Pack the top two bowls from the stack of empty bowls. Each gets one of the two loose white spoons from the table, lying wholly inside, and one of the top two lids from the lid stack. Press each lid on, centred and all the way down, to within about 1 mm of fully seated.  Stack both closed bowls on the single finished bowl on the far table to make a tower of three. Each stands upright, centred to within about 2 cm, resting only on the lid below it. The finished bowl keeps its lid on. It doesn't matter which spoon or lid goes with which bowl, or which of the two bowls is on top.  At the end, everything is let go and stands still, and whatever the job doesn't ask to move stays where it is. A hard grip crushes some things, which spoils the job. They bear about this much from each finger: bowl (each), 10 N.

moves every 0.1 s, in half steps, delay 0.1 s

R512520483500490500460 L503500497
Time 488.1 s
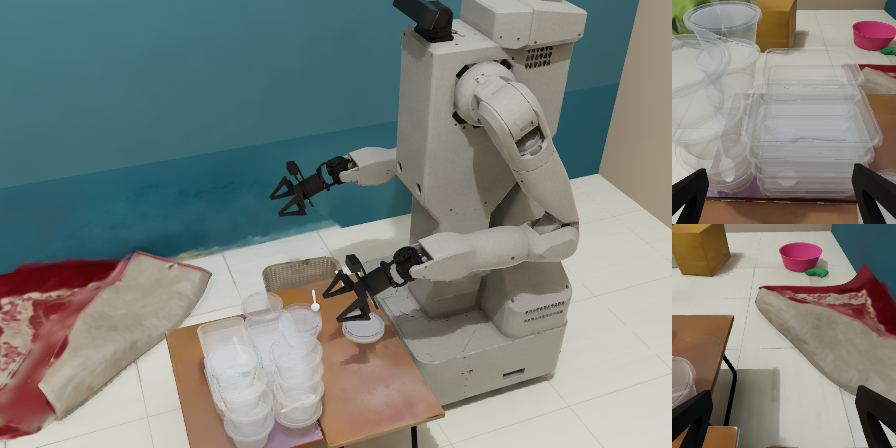C534 R450796696413537468466501594089e601783747 L492793579413536466464501593089e638783642

R523540472500480500460 L511506493
R538566454503462497460 L521506484
R531560473506468494470 L516504486
R530562470506462496486 L521506484e523492478
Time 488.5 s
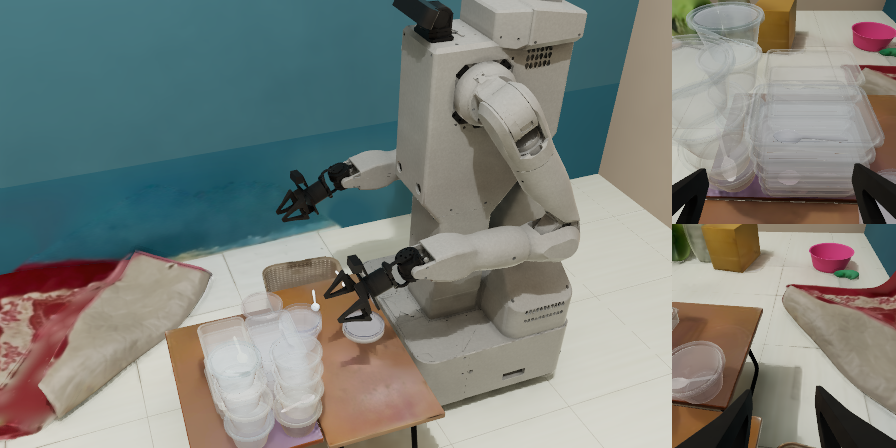C534 R455803688420537453450501587034e600782753 L494793578413536467464501593089e639783641

R522542476503470499500 L514506490e518494479
R525552473506462494500 L524506481
R517540483508470495500 L518506485
R518544473510458495500 L526506480
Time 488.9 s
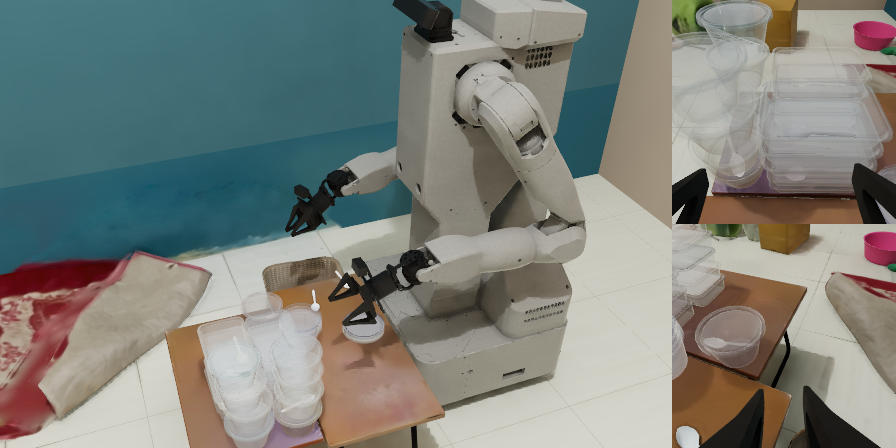C534 R461812681434541436431501572024e594780764 L496793575413536467464501593089e642782639

R513536481508468496500 L517506487
R521548471513458494500 L526506480
R512534483510470497500 L520506486
R518546475517456495500 L526506482
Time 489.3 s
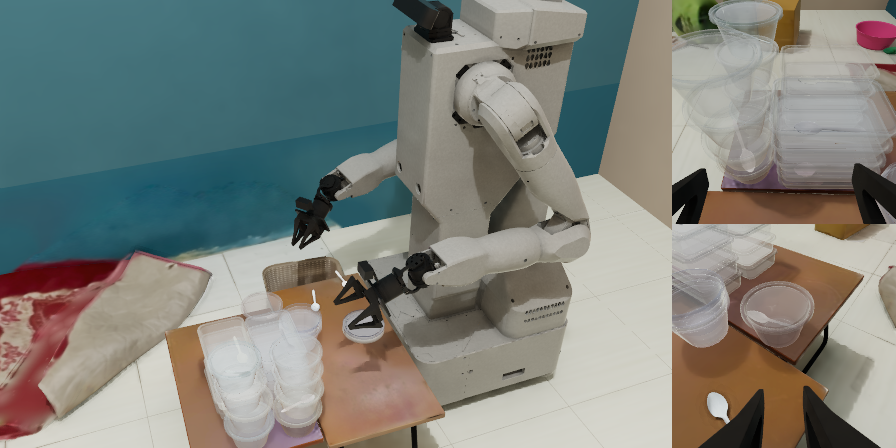C534 R467819674455546424414502552024e583780773 L500793572413536467464501593089e645781638

R526556465522448493500 L527504478
R516548474520458497500 L521504482
R498538482519464501500 L521506484
R499532491516474502500 L513506492
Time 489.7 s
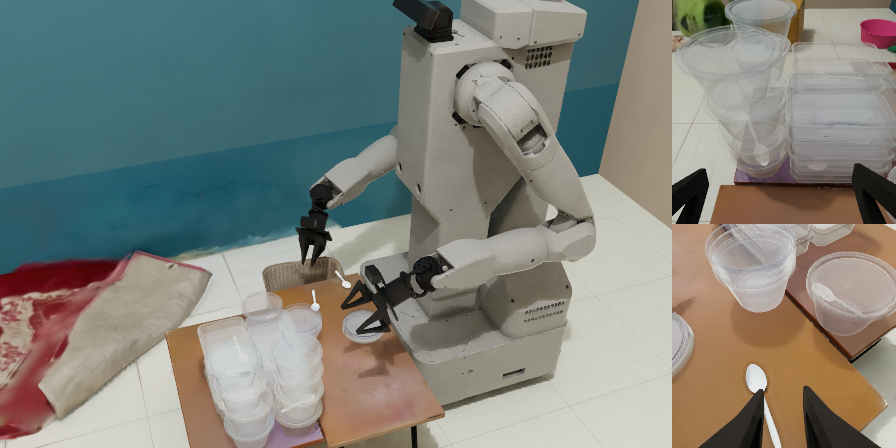C534 R474828667481556420403502524024e566780779 L504793569413537466464501593089e647779637

R517550472522464499500 L513506492
R521556467523462500500 L514506490
R511544474519470501500 L509504493
R491530484514482503500 L506504496
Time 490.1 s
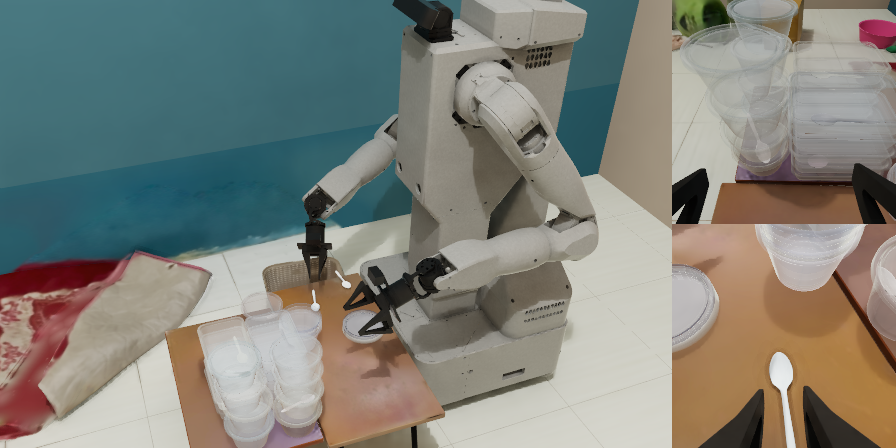C534 R481838660502566425400502499024e554780778 L505793568413537467464501593089e649779637

R493536491511486504500 L503504497
R497540497510490502500 L503504497
R498532499 L503504497
R494524504 L503504499
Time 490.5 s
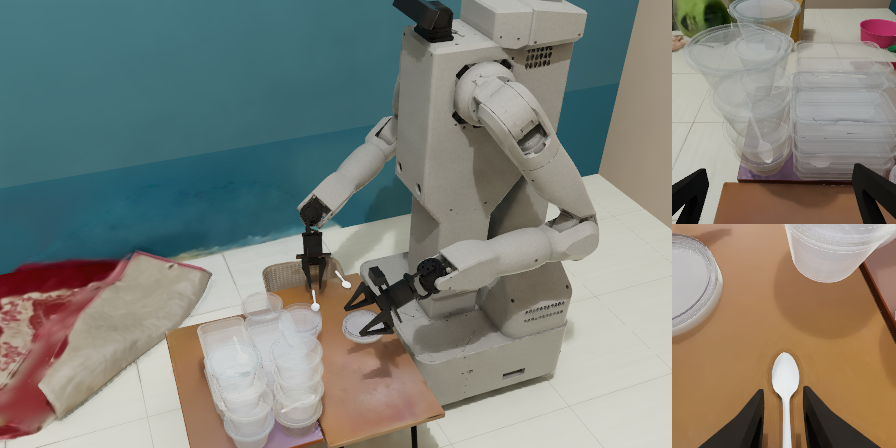C534 R481844658507571430400500490024e547781776 L505793567413536466464501593089e649778636

R494520506
R495512502
R496510501
R495508502
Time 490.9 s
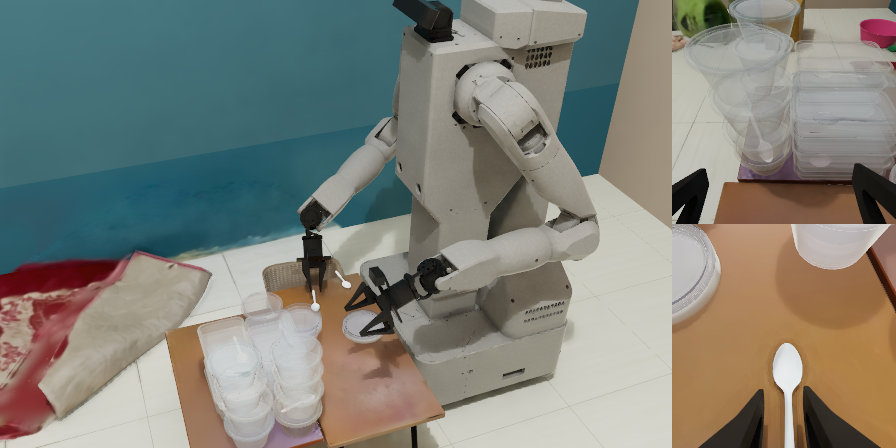C534 R481847659507572431400501490024e547782775 L506793567413537466464501593089e649778636

R492504504
R493502502
R493500502
R496500501
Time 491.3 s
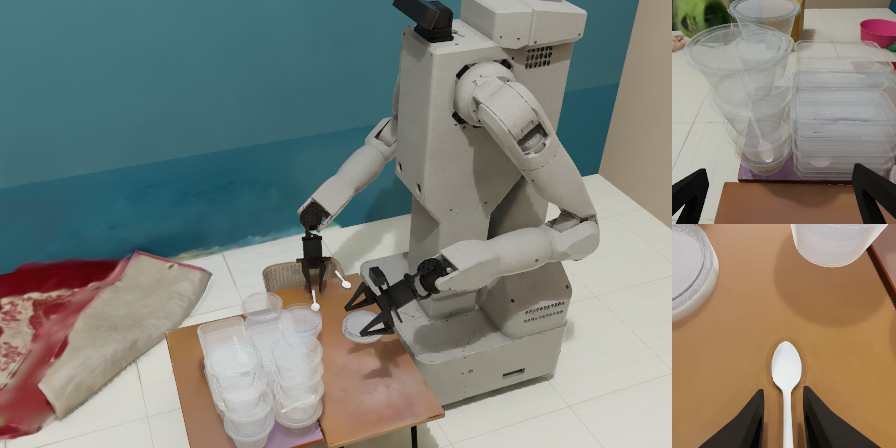C534 R480848659507572431400501490024e547782775 L506793567413536466464501593089e649778636

R497500501
hold
R497520508
R495540513498498499500
R495542515
R497530509
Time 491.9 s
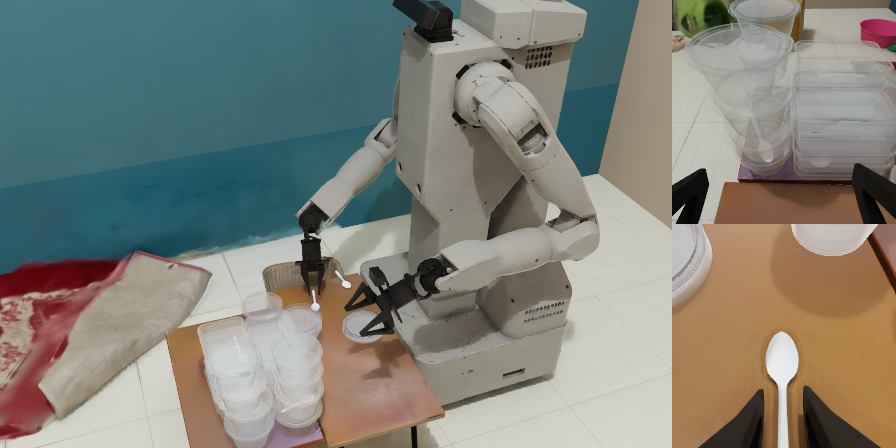C534 R479853661508571430401500490024e547782774 L506793567413536466464501593089e649778636

R499516502
R501510496
R501508498
R500512500
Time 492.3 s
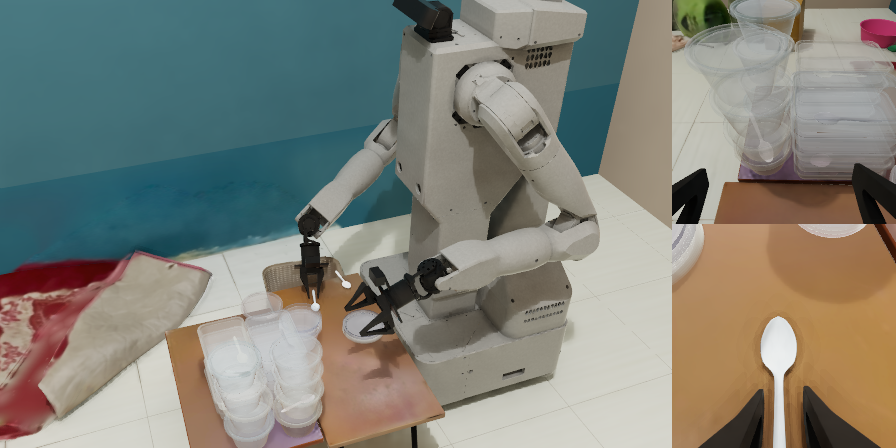C534 R479856661508571430401501490024e546782773 L506793567413536466464501593089e649778636

R500510500
R501508498
R503506499500498500494
R503506499502498501494
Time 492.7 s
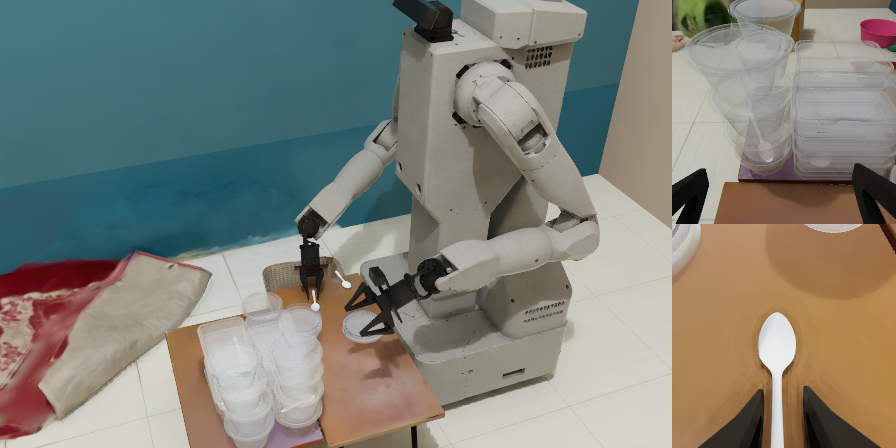C534 R478857661508571430401500489023e546783773 L506793567413537466464501593089e649778636

R502506501502500501488
R501506503502502501490
R501506503502502501492
R501504503502500501495
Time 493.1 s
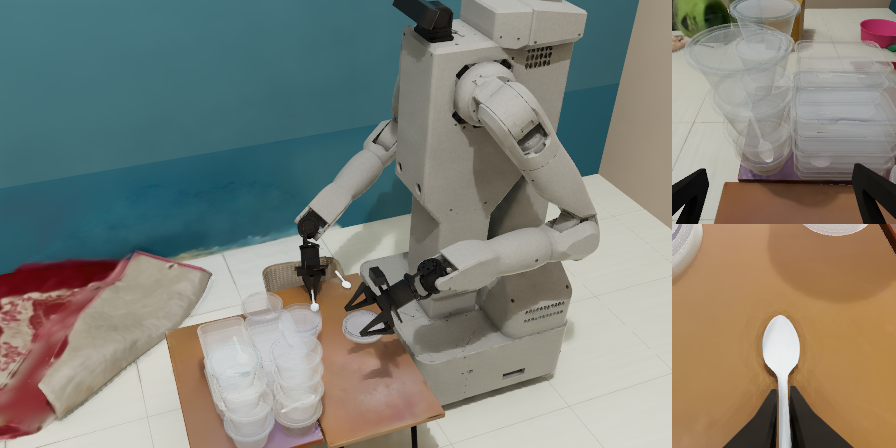C534 R479857660508571430401500488008e546783772 L506793567413537466464501593089e649778636

R499504502502500501495
R499504502500500500495
R501476503500500500504
R501446503
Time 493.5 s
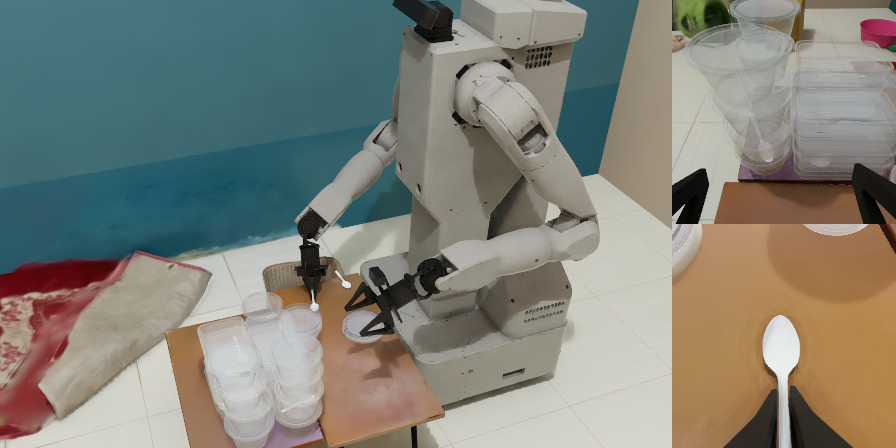C534 R479857660508571430401500489008e546782773 L506793567413537466464501593089e649778636

R499400497
R500370494498496499500
R490384475502484501500
R491422465502476501500
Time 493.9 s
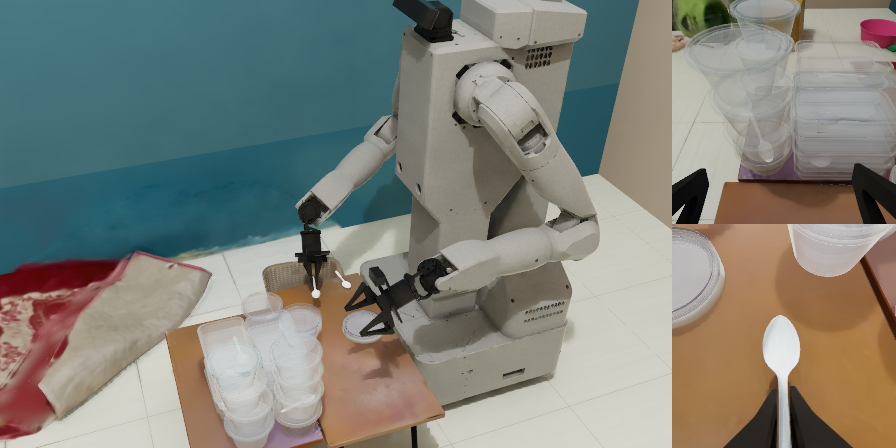C534 R480840659510572432401501487008e544781776 L506793567413536466464501593089e649778636

R477434451502474505500
R480440456503476503500
R483452453507474505500
R479462452512474509500
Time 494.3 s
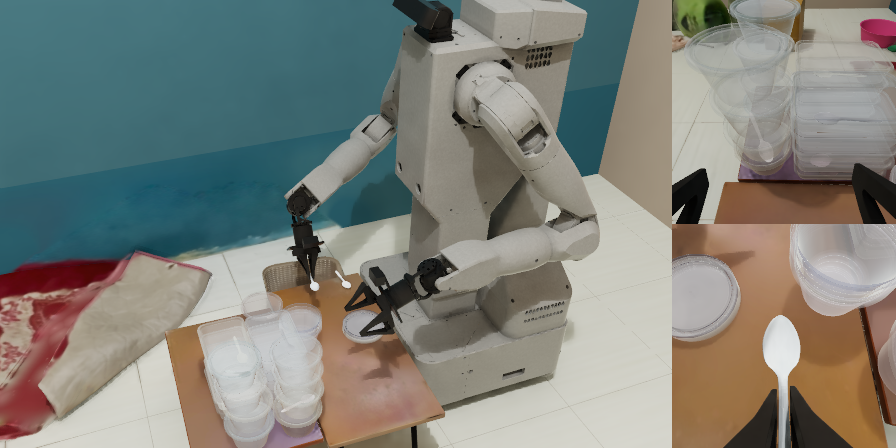C534 R478830652520575437404501471008e532779773 L506793567413537466464501593089e649778636

R481470459510480508500
R482470455511480506500
R487474455515476505500
R484478462511480506500
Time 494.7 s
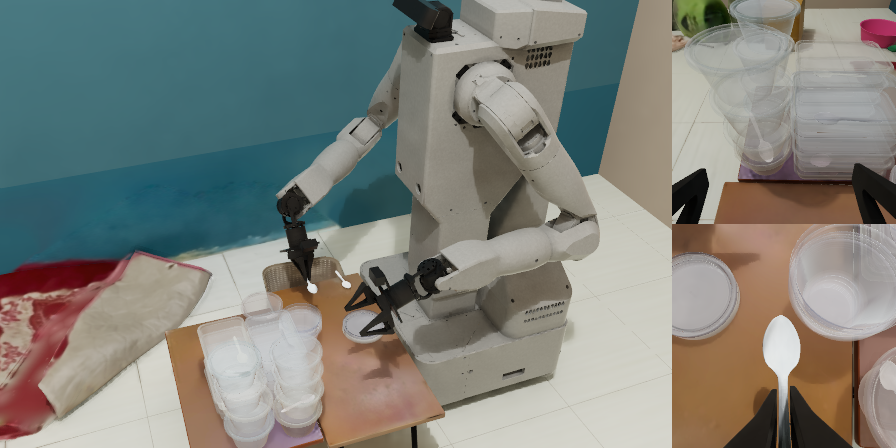C534 R476827645525582449410500457008e520778765 L506793567413537466464501593089e649778636

R478466454511480510500
R482472457519476513500
R484474450524472517500
R477462441521474518500
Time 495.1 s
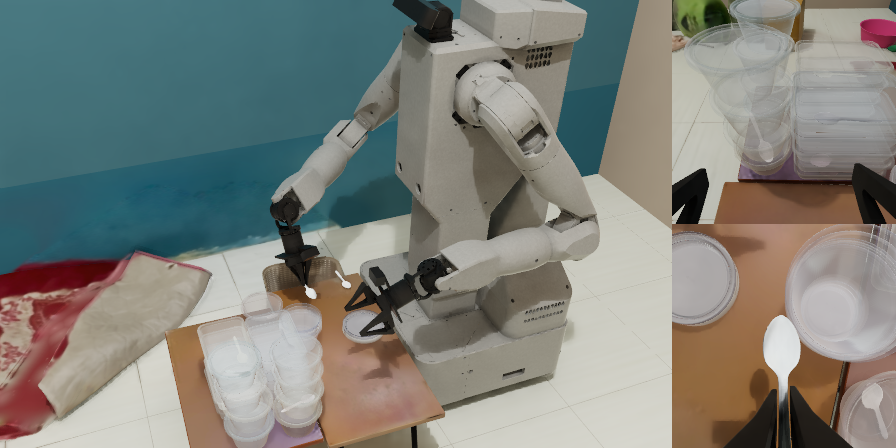C534 R474825638525590464417500444008e508776756 L506793567413536466464501593089e649778636

R471456428528470527500
R466454413536464536500
R469462414534468536500e402438377
R472468413531472532500e413436381
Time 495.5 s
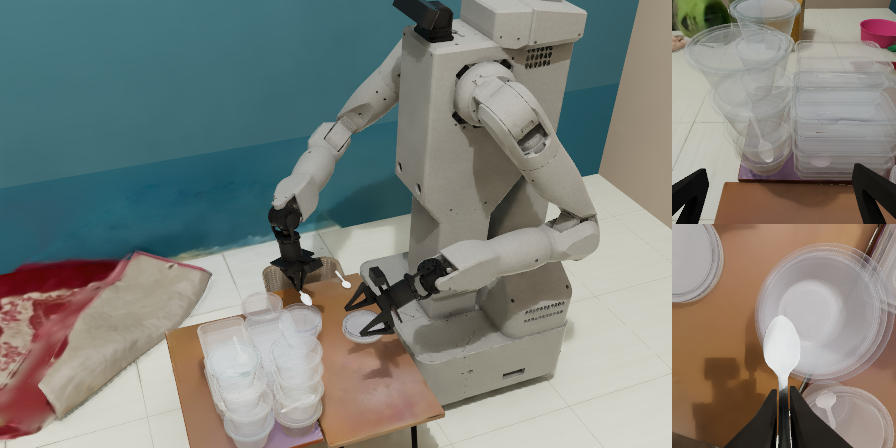C534 R470821628515597484428500431008e494770741 L506793567413536466464501593089e649778636

R482484434522480523500e437450411
R490498452512488515500e461466439
R499500472502496505500
R510506491
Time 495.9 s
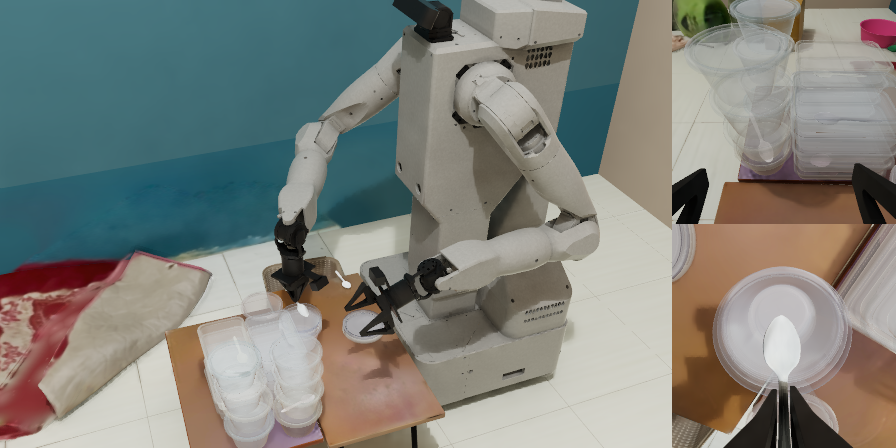C534 R469820617503600496436499423008e485763726 L506793567413536466464501593089e649778636

R507512505
R508510501e491492501
R508504501e489490500
R505498504
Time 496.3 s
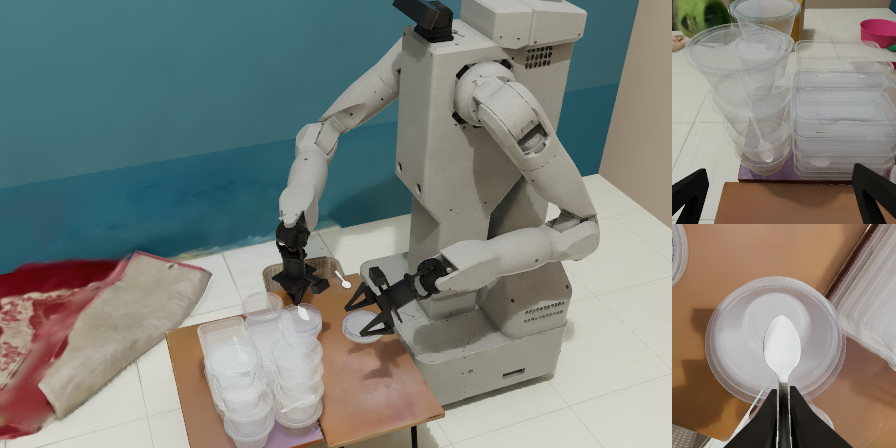C534 R470823616503600496436499423008e485763725 L506793567413536466464501593089e649778636

R499494502
R499494502
R501496503
R501496503
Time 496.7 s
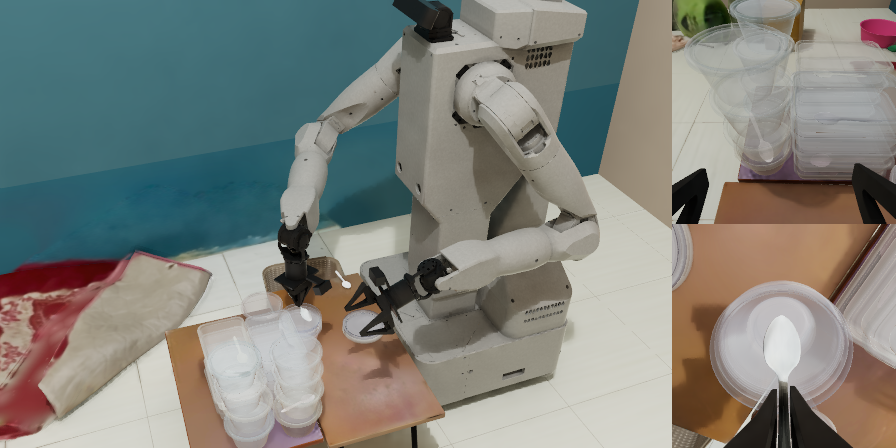C534 R471823616503600496436499423008e484763725 L506793567413536466464501593089e649778636

hold
hold
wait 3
R497524501
R495546502
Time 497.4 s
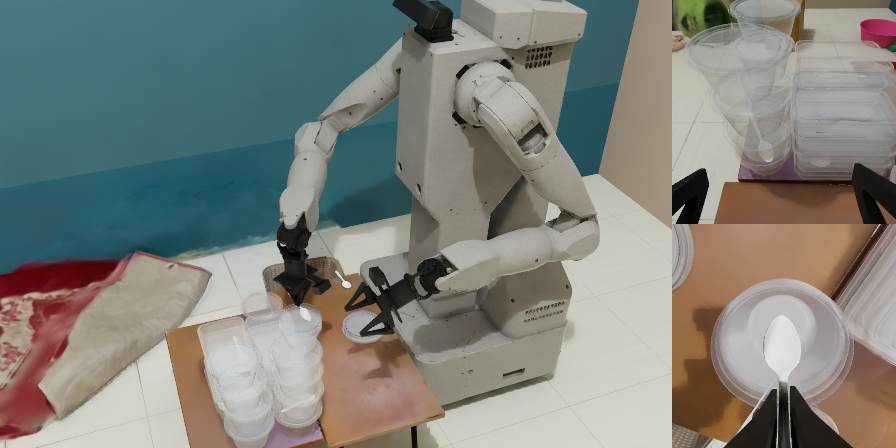C534 R470823616504600496436500423008e484763726 L506793567413536466464501593089e649778636

R500562500
R511570498
R515560493
R518552492
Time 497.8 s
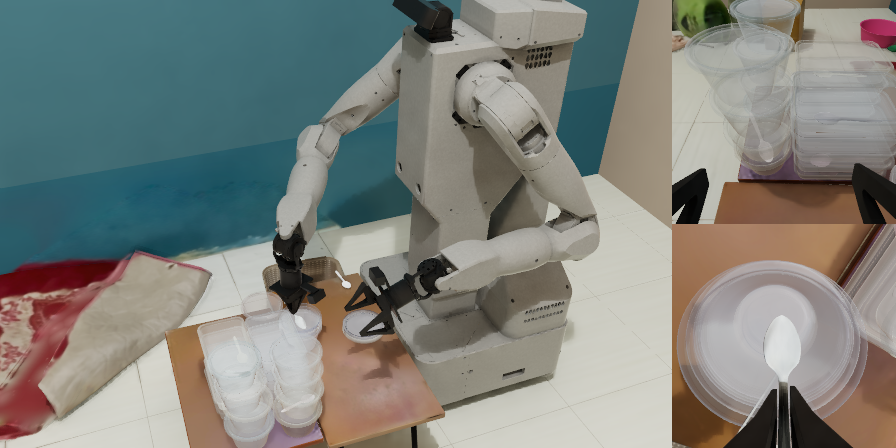C534 R467832617503600496435499424008e487765725 L506793567413536466464501593089e649778636

R513540492
R511532493
R511522493
R512516491
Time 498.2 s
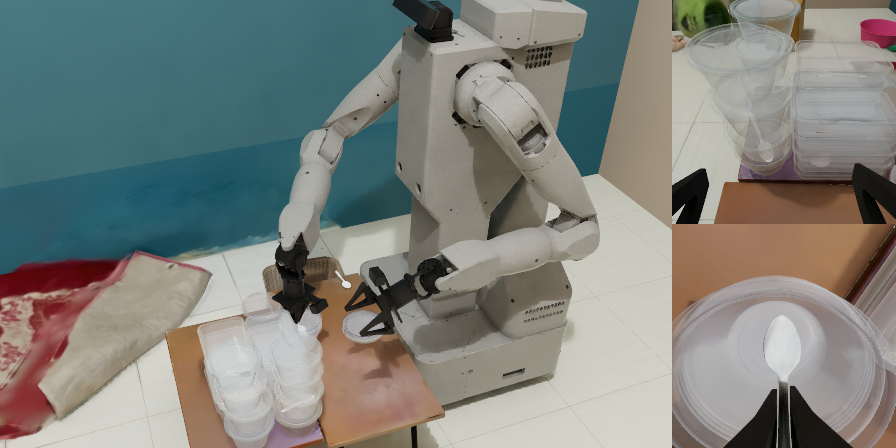C534 R469839617504600496435500424008e489767723 L506793567413536466464501593089e649778636

R509510493501498498518
R508506496500498500518
R505504498500498500513
R505504498
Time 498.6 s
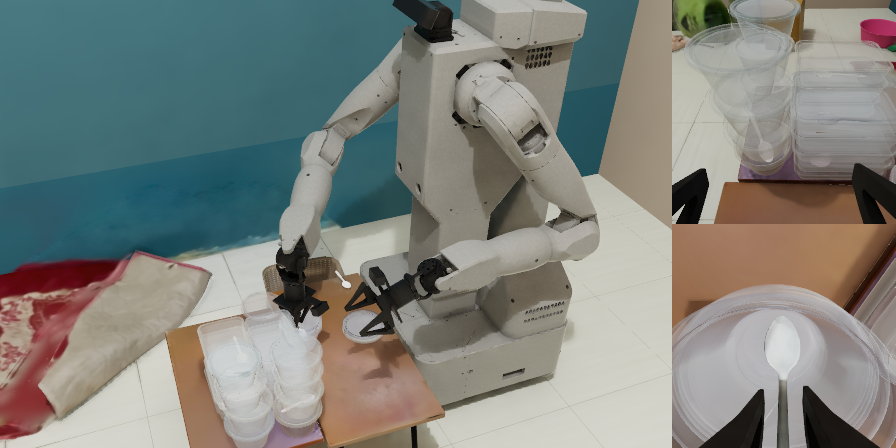C534 R469841616504600496435500424024e490768722 L506793567413536466464501593089e649778636

R505504498
R505502498
R505502498
R504474499
R503444499
R522414510
R536396519499496504500
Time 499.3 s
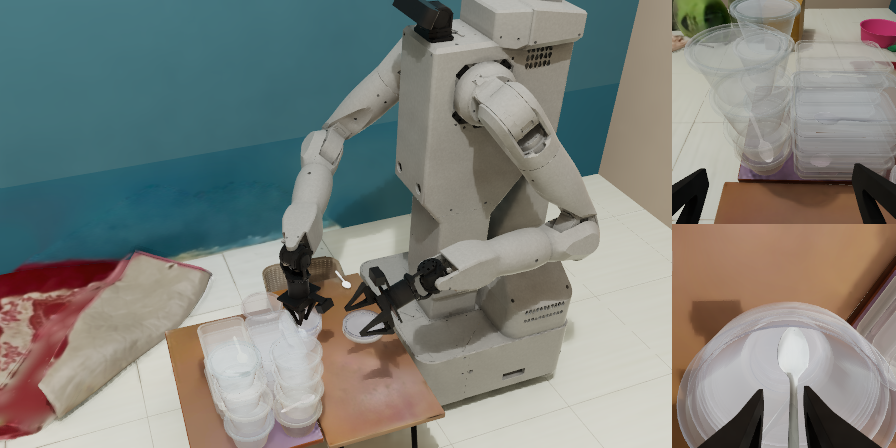C534 R474836615506600497437501423025e489767724 L506793567413536466464501593089e649778636

R564446547501492504500
R586502561502490505500e503500563
R614546571504488501500e524516564
R625560577506486500500
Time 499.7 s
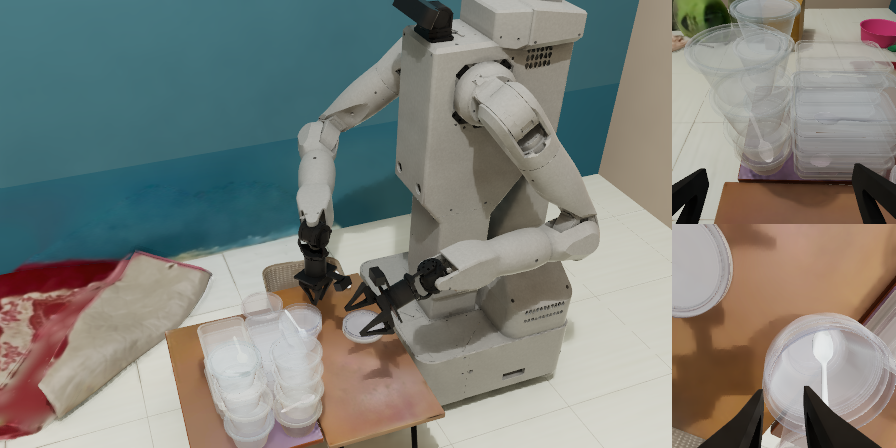C534 R486826622503600497441499419025e487765732 L506793567413536466464501593089e649778636

R613548569503488503500
R607542562501490504500
R595538554499492502500
R583536552500494500500e550530544
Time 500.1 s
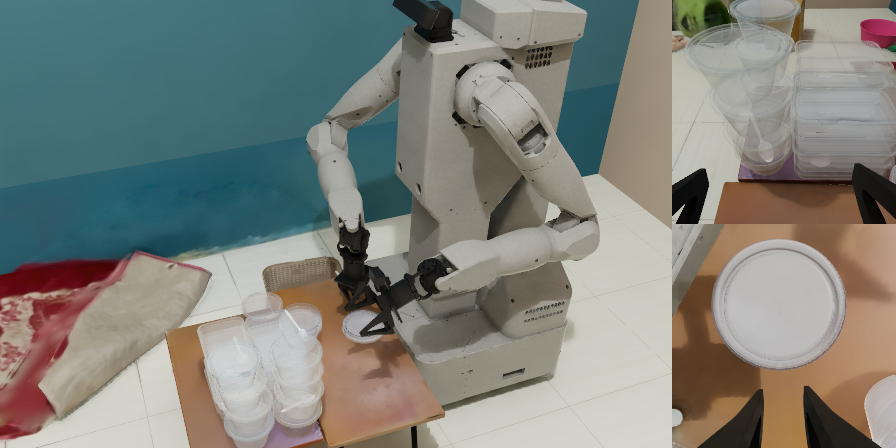C534 R510837635501600499448500414025e494770742 L506793567413536466464501593089e649778636

R562534540e551530536
R556538533503498499500
R529532519
R501524504
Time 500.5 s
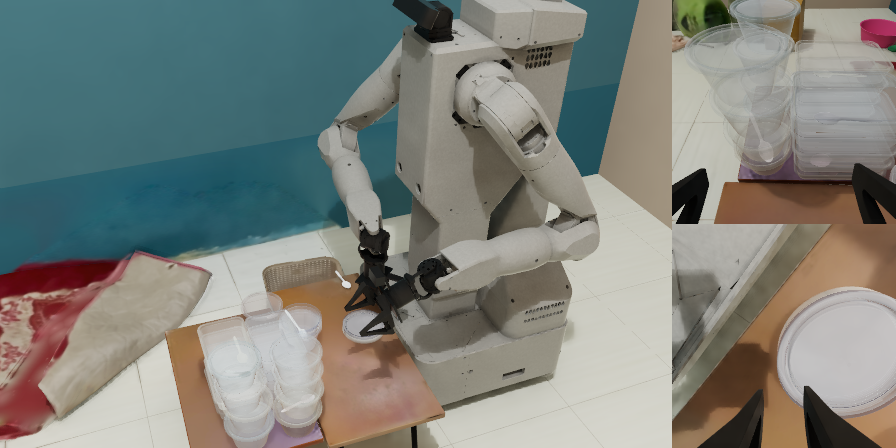C534 R524844643502600500451501413025e502775748 L506793567413536466464501593089e649778636

R490518498e530516506
R492516499e533518508
R505516504
R514516509
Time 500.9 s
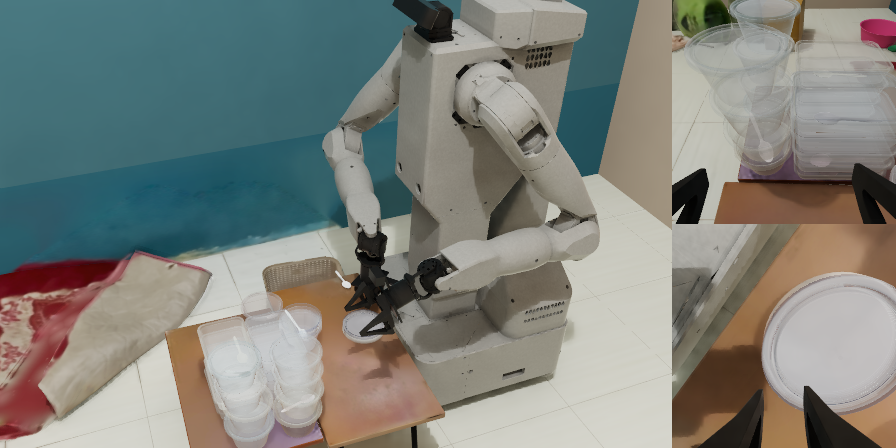C534 R520846642499600499449498414025e506777749 L506793567413536466464501593089e649778636

R505508504
Re509504503
Re508504503
hold
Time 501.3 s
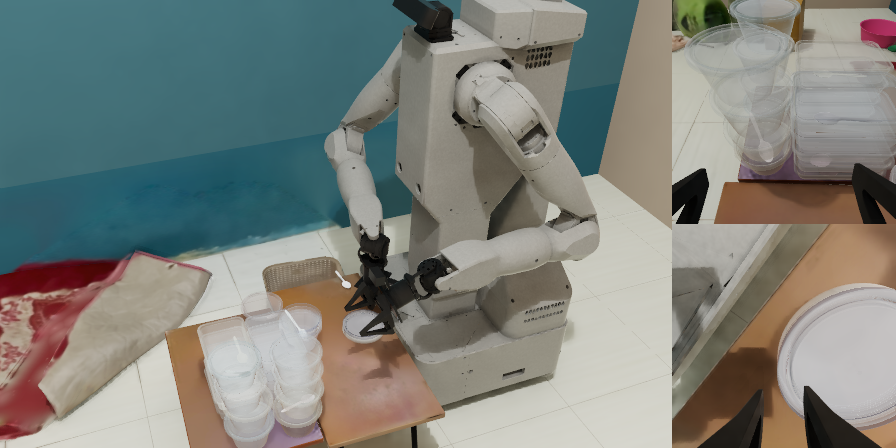C534 R522848643501600500450500413025e507777749 L506793567413536466464501593089e649778636

hold
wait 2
R498510499
R496520499
R498526499
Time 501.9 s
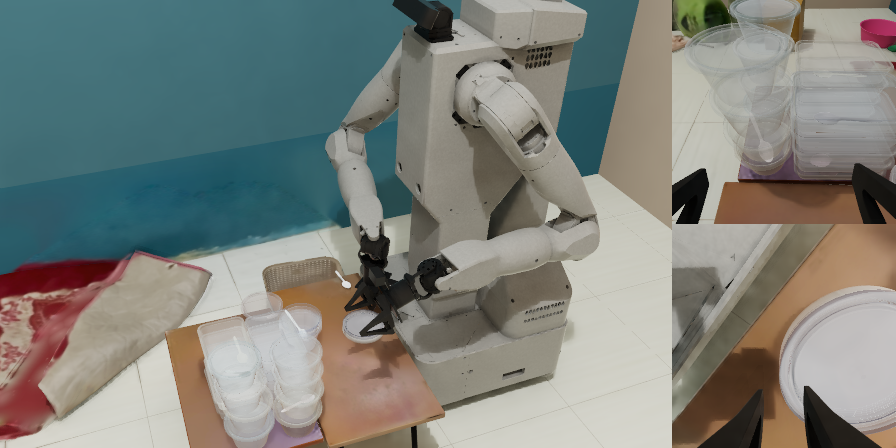C534 R522849643501600500450501413025e508778749 L506793567413536466464501593089e649778636

R501526498e527514501
R503520499e529514502
R506516500
R506512502
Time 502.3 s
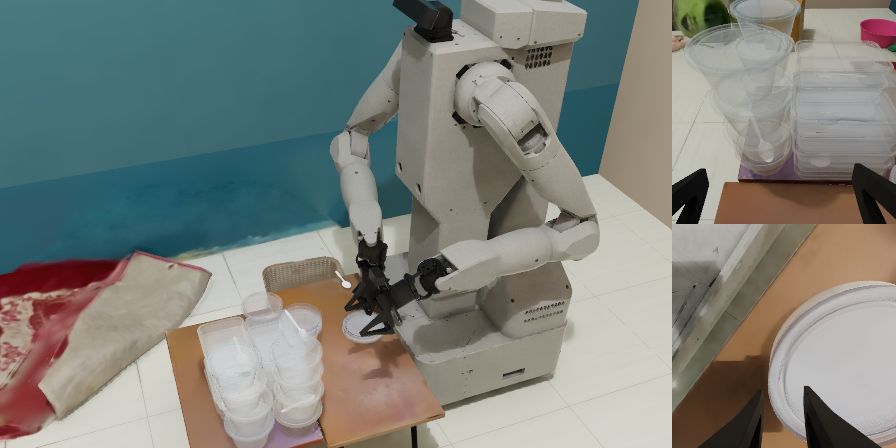C534 R521853643501600500449500414025e511780749 L506793567413536466464501593089e649778636

R502510501
R500502500499498502495
R498498499499498502495e515506505
R500498500500500500495e515506505
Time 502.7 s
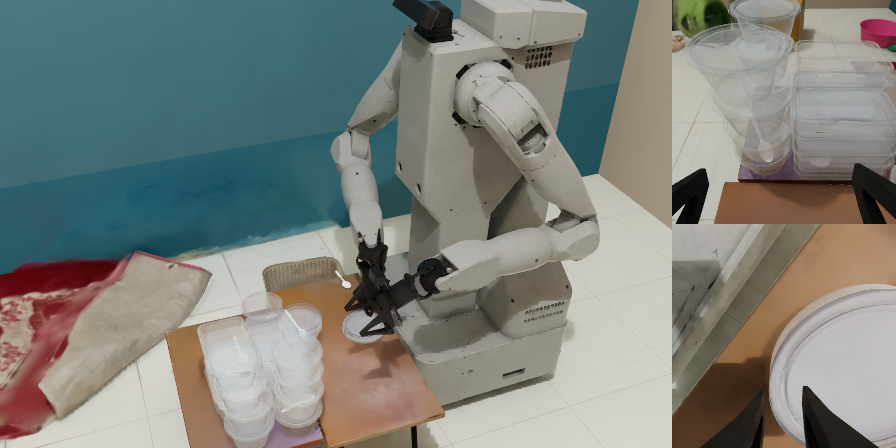C534 R520854642500600500450500413022e512780749 L506793567413536466464501593089e649778636

R509502503501500498495
R504500501500500500495
R500498500498500499495
R500498500498500499495
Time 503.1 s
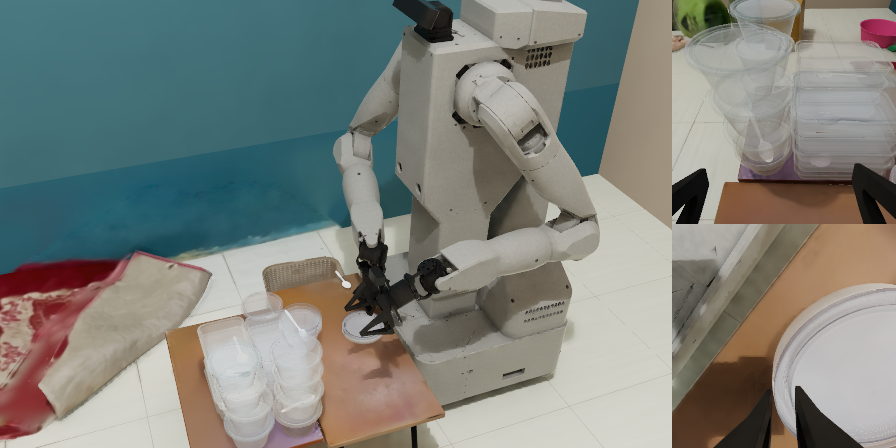C534 R520854642500600500450500413014e514781749 L506793567413536466464501593089e649778636

R501500503500500500495
hold
hold
hold
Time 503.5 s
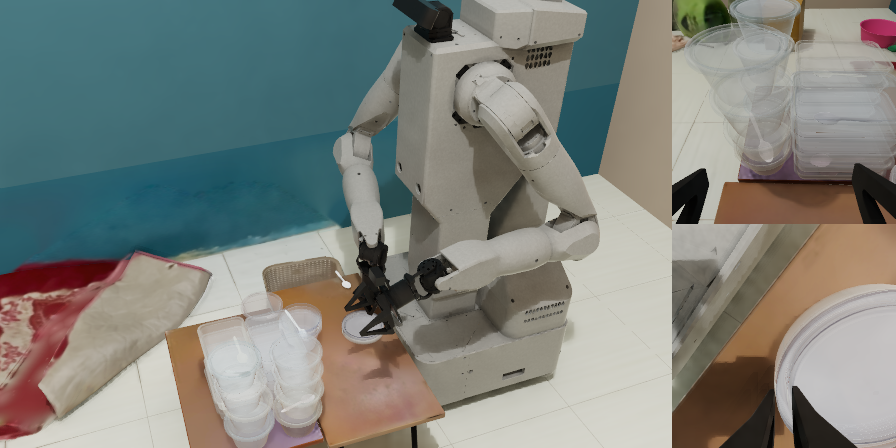C534 R520854642500600500450500413011e514781749 L506793567413536466464501593089e649778636

R496492501500500500495
R491482501500500500507
R492450497
R494424498
R470396489
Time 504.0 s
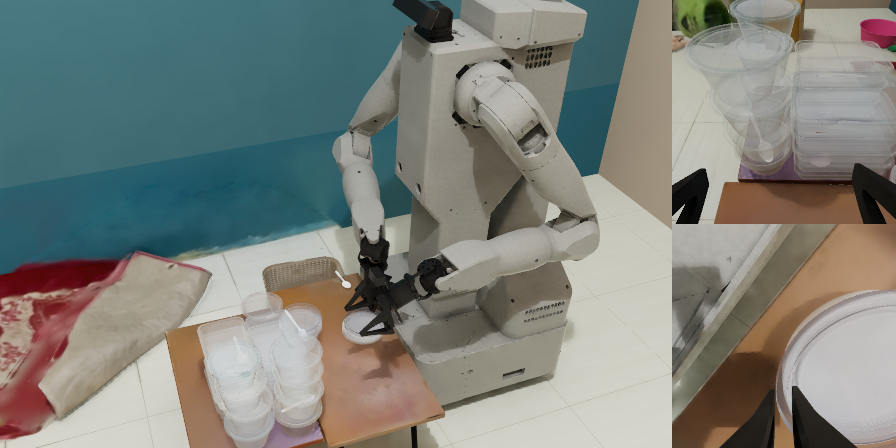C534 R523849643502600500451501413011e512780749 L506793567413536466464501593089e649778636

R445382482
R403402467
R377428457
R367452456
